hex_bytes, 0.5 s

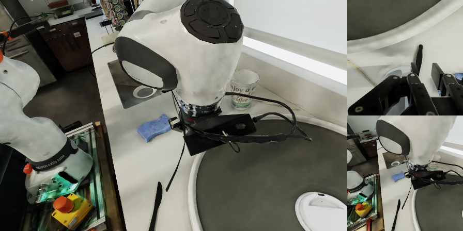R -7 366 335, -12 92 39, -96 0 -29, 26. Camera 415, -12 67 73, 98 18 0

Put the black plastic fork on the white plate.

82F8068AD800800800B2A
